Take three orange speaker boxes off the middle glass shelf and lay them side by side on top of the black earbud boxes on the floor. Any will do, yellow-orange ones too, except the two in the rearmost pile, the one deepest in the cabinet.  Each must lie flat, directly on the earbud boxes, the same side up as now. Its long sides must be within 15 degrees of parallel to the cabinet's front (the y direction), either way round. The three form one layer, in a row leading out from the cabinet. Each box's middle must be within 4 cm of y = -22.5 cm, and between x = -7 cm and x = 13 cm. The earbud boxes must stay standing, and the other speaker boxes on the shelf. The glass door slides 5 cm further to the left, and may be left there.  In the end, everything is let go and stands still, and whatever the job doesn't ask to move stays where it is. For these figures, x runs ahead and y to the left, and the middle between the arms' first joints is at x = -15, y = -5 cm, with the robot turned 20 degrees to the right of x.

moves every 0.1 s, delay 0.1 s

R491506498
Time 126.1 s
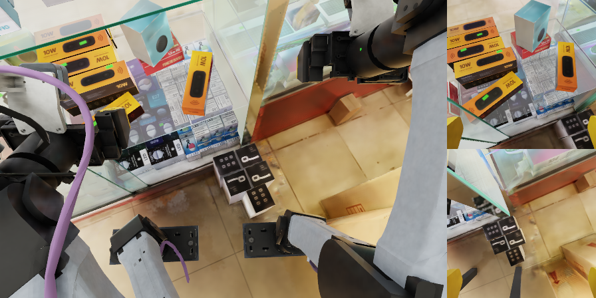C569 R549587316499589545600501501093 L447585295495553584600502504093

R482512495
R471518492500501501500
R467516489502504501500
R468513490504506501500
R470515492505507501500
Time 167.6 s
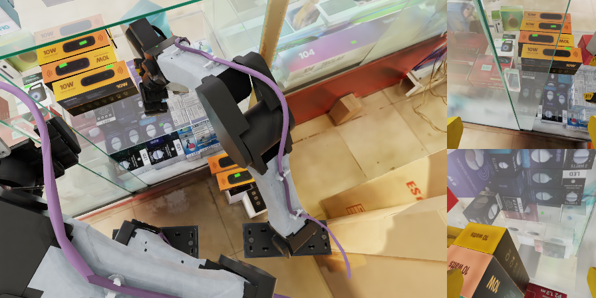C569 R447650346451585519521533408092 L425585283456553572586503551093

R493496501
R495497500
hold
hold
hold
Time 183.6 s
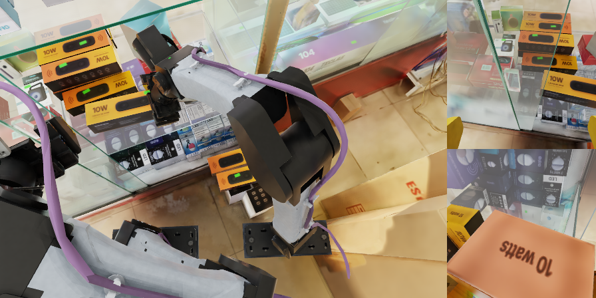C569 R458642330453586519530536412072 L425585283456553572586503551093

R522497493508499506490
R519504494506498504490
R518510493505497503490
R523517488503497502490
R518514491503498502490
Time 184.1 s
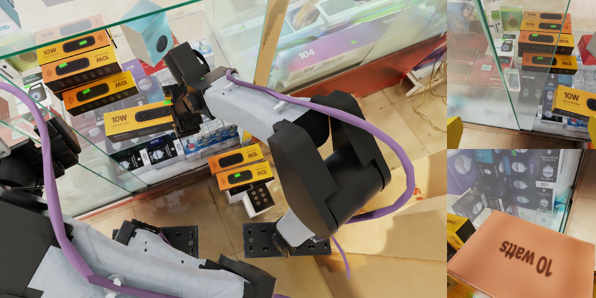C569 R471644323451584521528539412072 L425585283456553572586503551093

R517514491502498502490
R517513491503497502490
R523517486502497502490
R518514489502497501490
R519515489502497501490
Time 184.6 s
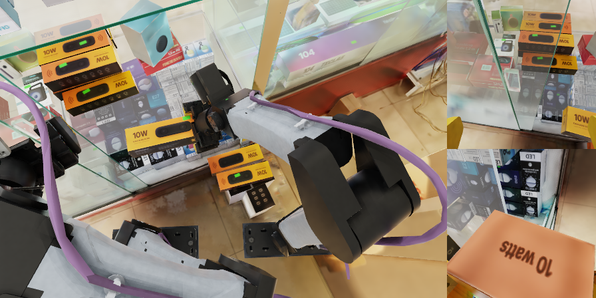C569 R482651315452585520528536411072 L425585283456553572586503551093

R519516489502497502490
R526520484501497502490
R520516488501497501490
R519516488502496501490
R520516488503496502490
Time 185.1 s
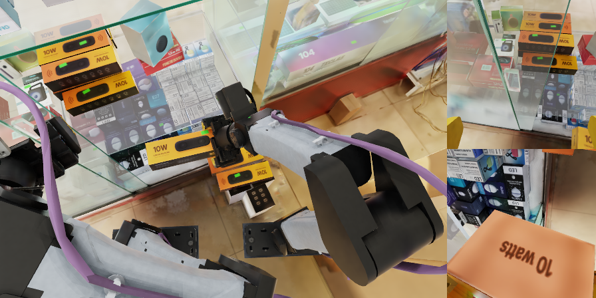C569 R493657309452586518528535410072 L425585283456553572586503551093

R527520484502496502490
R521517487501496502490
R520518487502495502490
R521519487502495502490
R527523483502496502490
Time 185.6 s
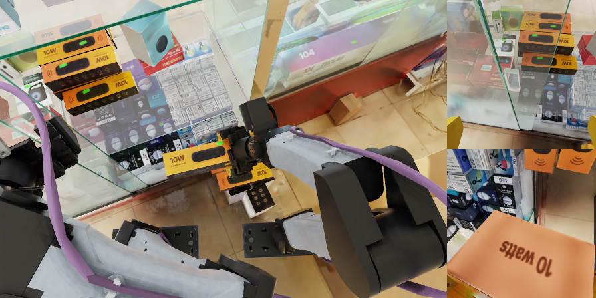C569 R505664303451585519527535410072 L425585283456553572586503551093

R520519486501495501490
R519520486501494501490
R521522487501494502490
R528529482500495502490
R521527480498494501490
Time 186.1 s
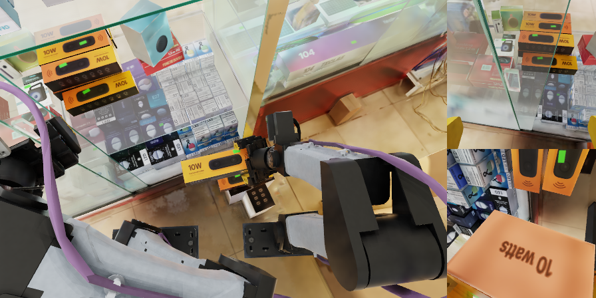C569 R516670300452585522526537411072 L425585283456553572586503551093

R518527478497493501490
R518527480498493502490
R524533477497494502490
R517528477497494502490
R515527477498492502490
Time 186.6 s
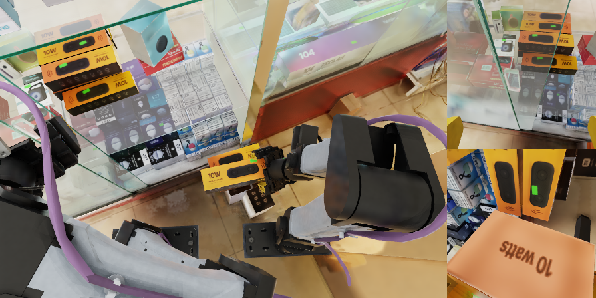C569 R528679296454586521525536410072 L425585283456553572586503551093

R516528477498493503490
R520533474496494503490
R513527478497494503490
R513527482499492503490
R515530481498493502490
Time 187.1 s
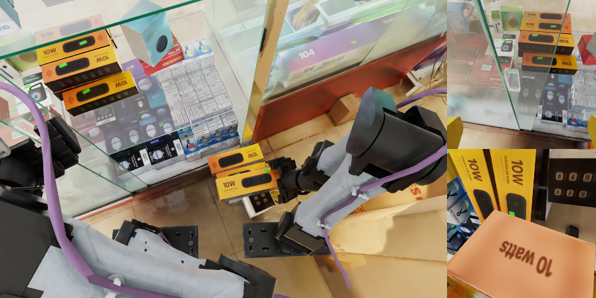C569 R538689292454586522526536411072 L425585283456553572586503551093

R517536476496494503490
R509530475495494503490
R503533475494493504490
R499537474493494504490
R499544472492495505490
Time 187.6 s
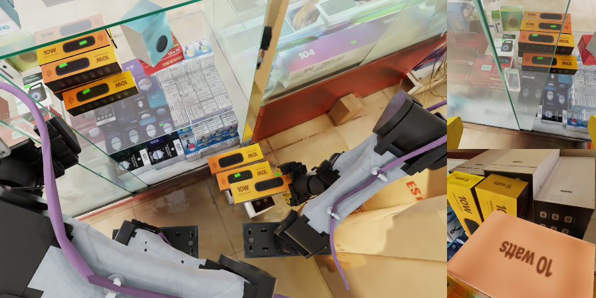C569 R550700292456587524528539412072 L425585283456553572586503551093

R494534472492496505490
R487532478493496506490
R480529483493495506490
R474531482492496508490
R472527481491497508490
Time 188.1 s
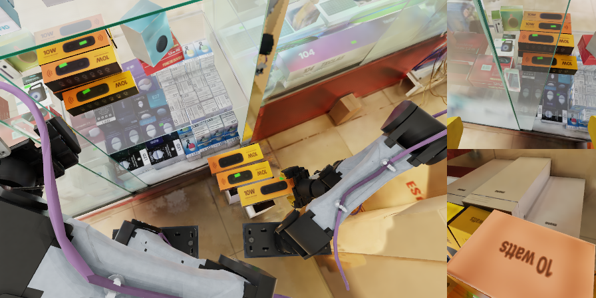C569 R556713292459588524531539413072 L425585283456553572586503551093

R473520479491498508490
R473517480491499508490
R472515480491500509490
R471515479490500509490
R470514478490500510490
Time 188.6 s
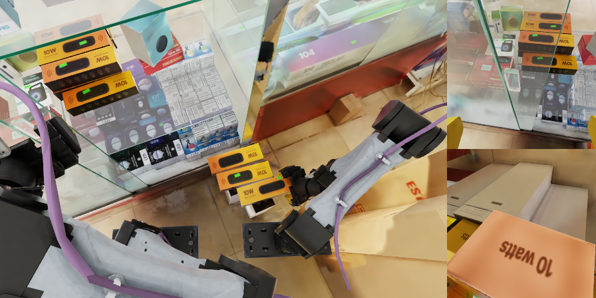C569 R556719294459588524533539414072 L425585283456553572586503551093

R471514478490500510490
R471513478490500510490
R470513477490500510490
R470510475490500510490
R470509474490500510490
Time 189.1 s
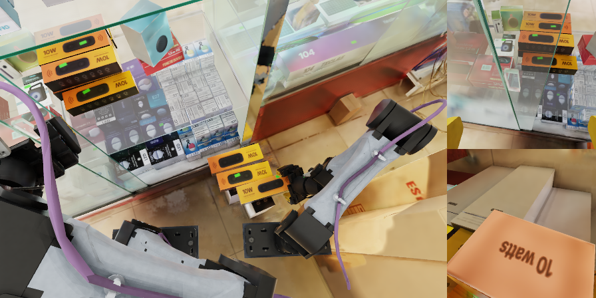C569 R555722296460588524534539414072 L425585283456553572586503551093

R471507474490500510490
R471507474490500510490
R472507474490500510490
R472506473491500510490
R474505475491499509490
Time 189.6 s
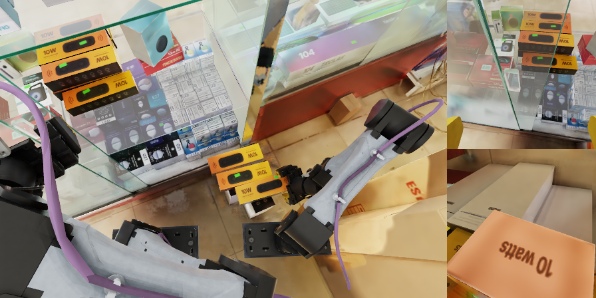C569 R554723295458588523532538413072 L425585283456553572586503551093

R480502480493499507490
R486500485494499505490
R489499488495500504490
R492499490496500503490
R494499492497500502490
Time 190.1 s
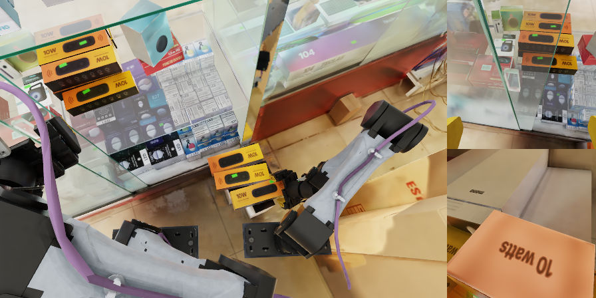C569 R549724291453586519531536412072 L425585283456553572586503551093

R496499494
R497499496
R498499497
R500500499
hold
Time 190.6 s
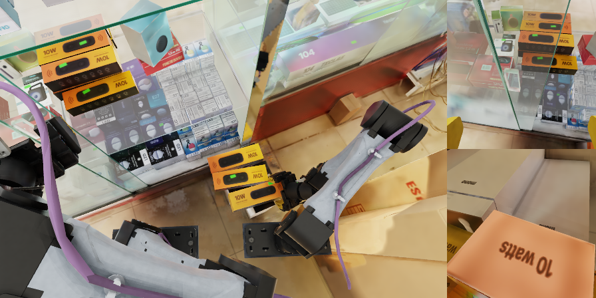C569 R548724290452586517530534411072 L425585283456553572586503551093

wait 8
R501499503
R501498505
R500497508
R500497511
R501497510
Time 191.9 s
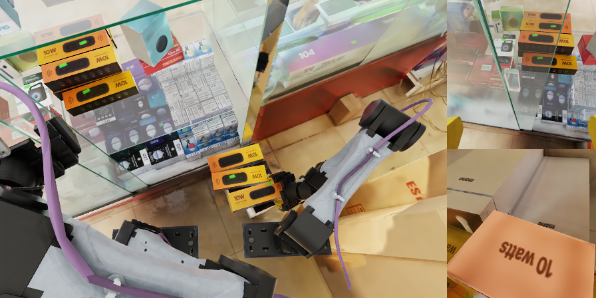C569 R547724290452586515530533411072 L425585283456553572586503551093

R503497512
R504498515503501499490
R504498515503501499490
R504498516504501499490
R506498515504501499490
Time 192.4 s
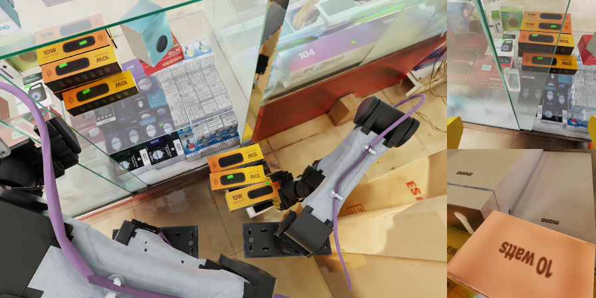C569 R545724290451586513530531410072 L425585283456553572586503551093

R507498515504501499490
R507498515505501498490
R507498515505501499490
R507498514505500499490
R507498513505500499490
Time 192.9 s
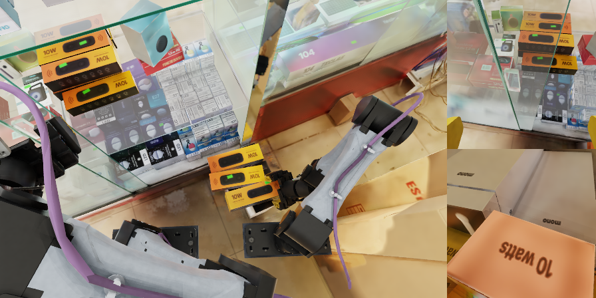C569 R545724291451586513530531410072 L425585283456553572586503551093

R505497510504500499490
R504497507503500499490
R503497506
R502498504
R501499502
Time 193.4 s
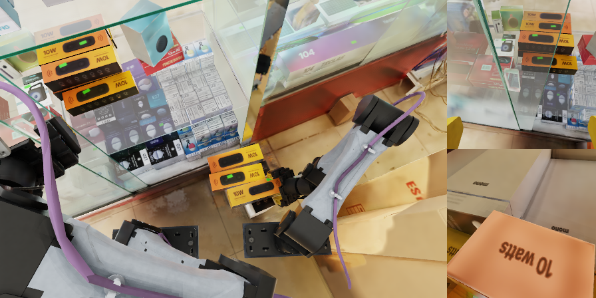C569 R547723293452586516530534411071 L425585283456553572586503551093

R500500500
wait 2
R501501497
R501501495
R501502494
R501502493
R500502493500500500521
R499502493499500500521
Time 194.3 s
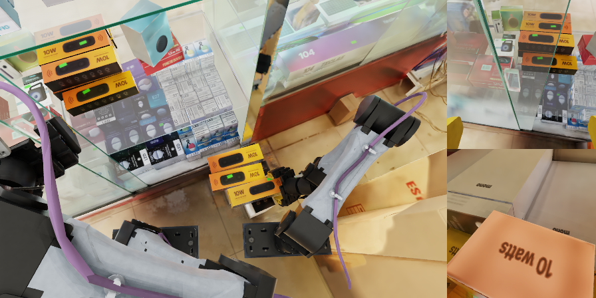C569 R547723294452586517530535411072 L425585283456553572586503551093

R498502493499500500519
R500504493
R501504493
R502505493
R502495493498499498500
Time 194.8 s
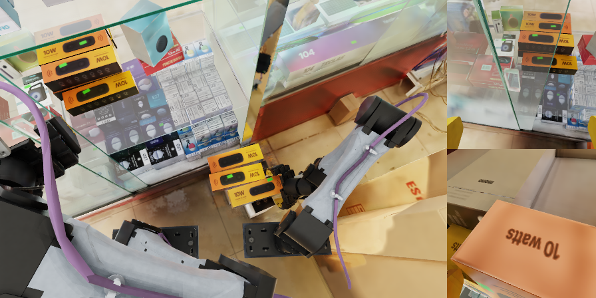C569 R546723293450585518529536411091 L425585283456553572586503551093

R502485493498499498500
R499473492497496496500
R499464495497493494500
R493467493494488491500
R484472487491483490500
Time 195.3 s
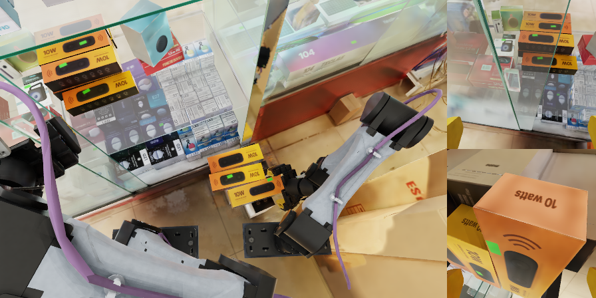C569 R546714292453587517533535412091 L425585283456553572586503551093

R477481482489480488500
R476486479488481487500
R479491482489482485500
R482494485490483483500
R483495489493484482500
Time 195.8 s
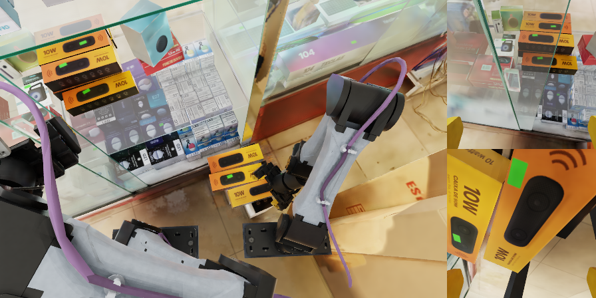C569 R534706286465593495565521427091 L425585283456553572586503551093

R484496490494484481500
R484496492496485481500
R485497494497485481500
R485497497499485480500
R485498499500485480500
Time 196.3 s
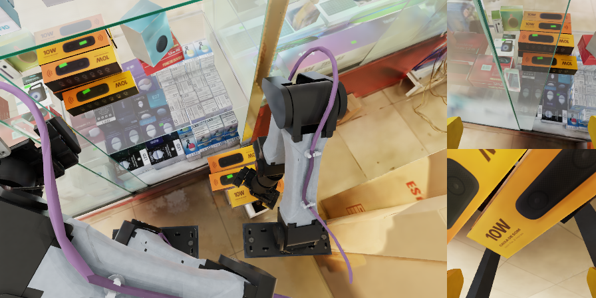C569 R523705281485598484586505450091 L425585283456553572586503551093

R484498504502485480500
R483497508504485481500
R483497510505485481500
R483496510506484481500
R483497512507483482500
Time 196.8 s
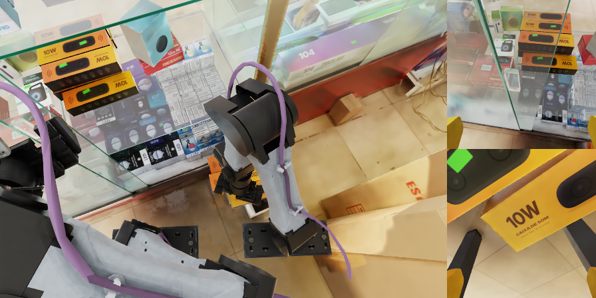C569 R513705282504599486596493473091 L425585283456553572586503551093

R484498512507482481500
R486501513507482481500
R487503513507481480500
R490507514508480480500
R490509517509478481500
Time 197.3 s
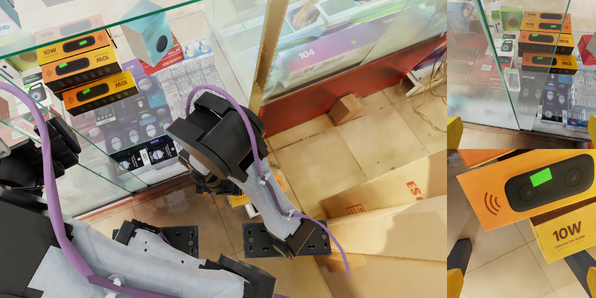C569 R500705288518598499598482498091 L425585283456553572586503551093

R493515520509479483500
R496517521509481484500
R500517519508483486500
R504516515507487488500
R506515512506490490500
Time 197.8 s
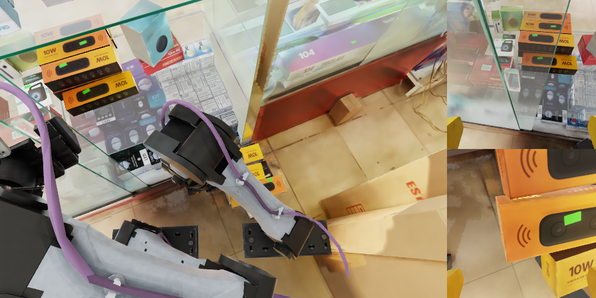C569 R494712294529595512593469518091 L425585283456553572586503551093

R505514511505493492500
R502513511506494494500
R500511512506495496500
R499509511506496497500
R500509510506497497500
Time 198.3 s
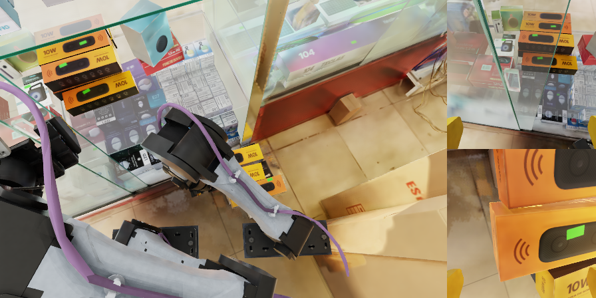C569 R496716295533593514591465523091 L425585283456553572586503551093

R500510510506497497500
R501512510506498497500
R501509510505498497500
R501506510505498498500
R500504509505498498500
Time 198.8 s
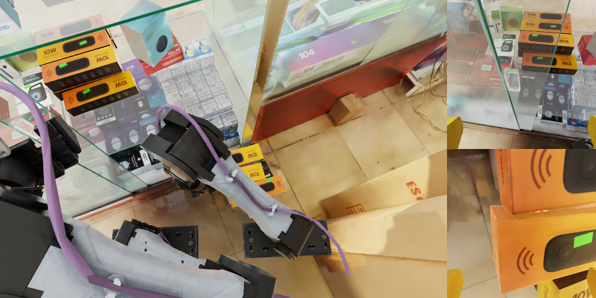C569 R496718295533593515590464525091 L425585283456553572586503551093

R500504509505499498500
R501503508505499497500
R501503508505499497500
R501503507504499497500
R501502504503499498500
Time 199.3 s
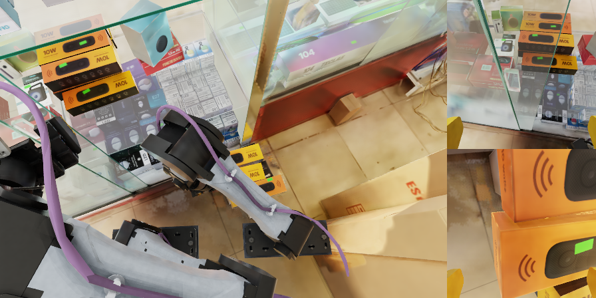C569 R495719296534593517590463525091 L425585283456553572586503551093

R501500503
R501500501
hold
hold
hold
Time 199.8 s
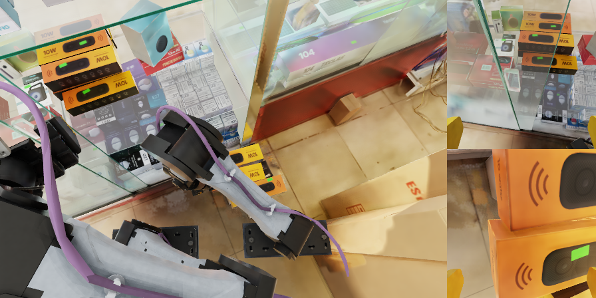C569 R496719298535592520589461524091 L425585283456553572586503551093

hold
R504500500
R508500501
R513500502
R519499503
R519499504
R516498505
R509497505
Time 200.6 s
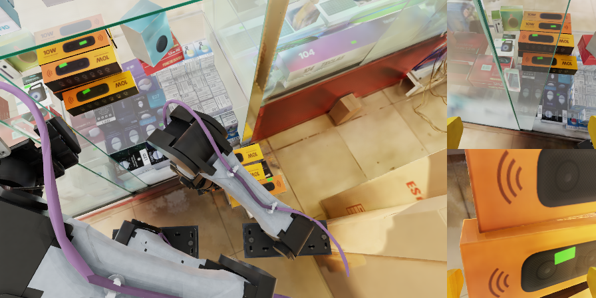C569 R501720298535592519589461524091 L425585283456553572586503551093

R508496505
R509496504
R510495504
R510495505
R510494505
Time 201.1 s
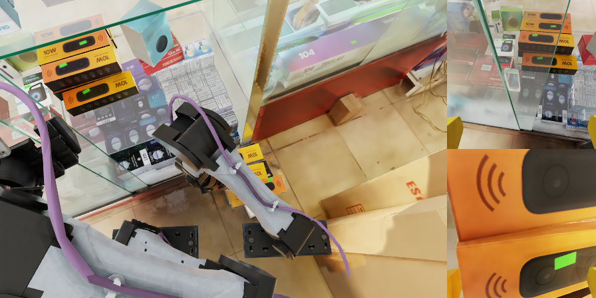C569 R504721299534592519589462525091 L425585283456553572586503551093

R509494505
R508494504
R505493504
R503493504
R502493504
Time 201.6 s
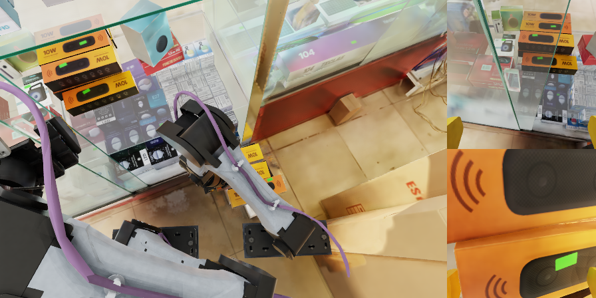C569 R506721300534592519589462525091 L425585283456553572586503551093

R502493504
R502493503
R502493503
R500494504
R497495505
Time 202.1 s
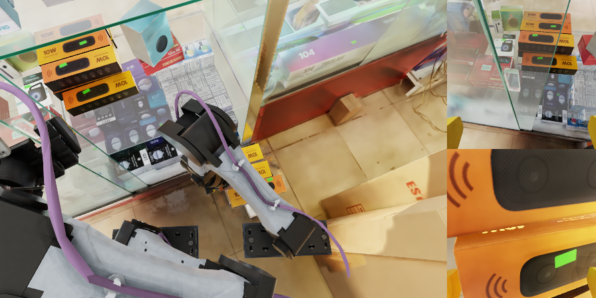C569 R507720299535592519589461525091 L425585283456553572586503551093

R496496504
R497498502
hold
hold
R499501498
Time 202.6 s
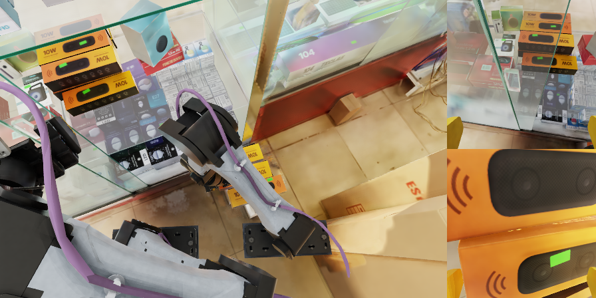C569 R507719301535591520589461524091 L425585283456553572586503551093

R499501498
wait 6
R493493497
R487484495
R488464493502500503500
R490448493504499506500
R504437492507499510500
R518435491508498512500
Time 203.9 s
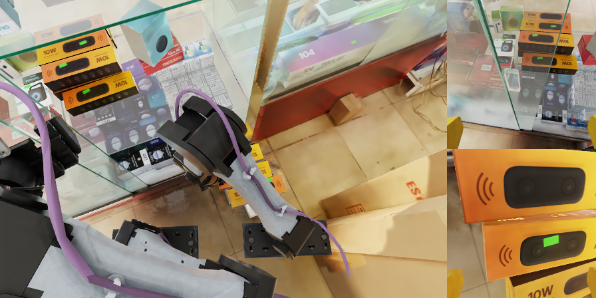C569 R503706300530592524590464525091 L425585283456553572586503551093

R524442492509497514500
R519449498510496515500
R509462504510496514500
R503472506508496511500
R499487505504496507500
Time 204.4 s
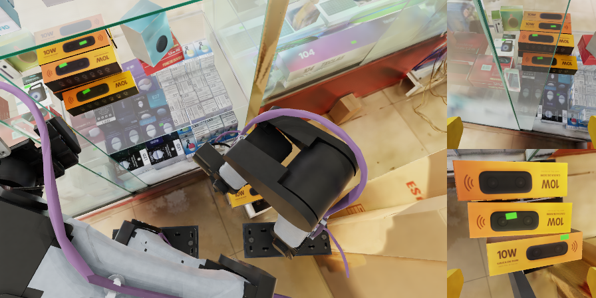C569 R513683296516593535594475524091 L425585283456553572586503551093

R498496503502498504500
R498502501501498502500
R498502500
R498502500
R497502501
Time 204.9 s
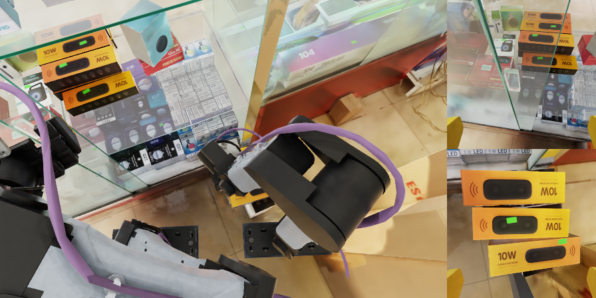C569 R513680297512592537594477525091 L425585283456553572586503551093

R497502502
R496501503
R497501503
R498501501
hold
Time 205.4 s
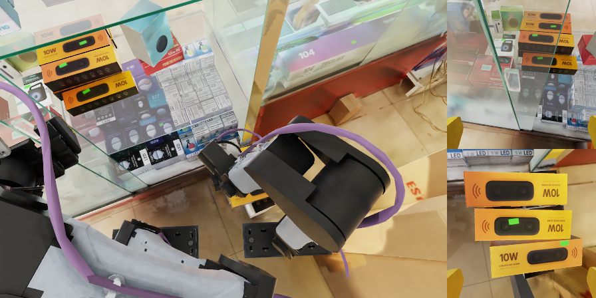C569 R513680297510592538594479526091 L425585283456553572586503551093

hold
R502501499
R502502499
R502501498
R501501499
hold
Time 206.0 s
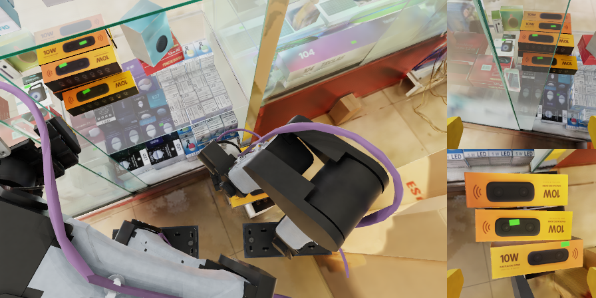C569 R513681297510592538594479526091 L425585283456553572586503551093

hold
hold
hold
hold
hold
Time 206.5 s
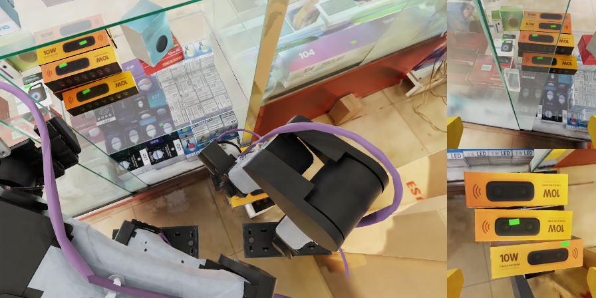C569 R513681297510592538594479526091 L425585283456553572586503551093

hold
hold
hold
hold
hold
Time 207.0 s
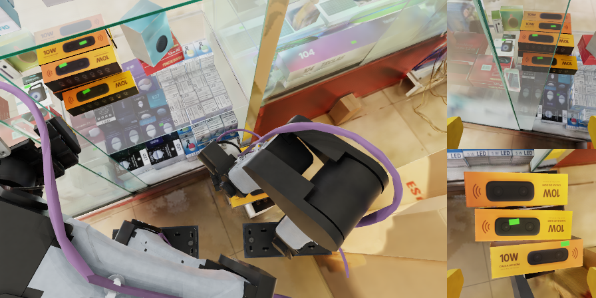C569 R513681297510592538594479526091 L425585283456553572586503551093

done
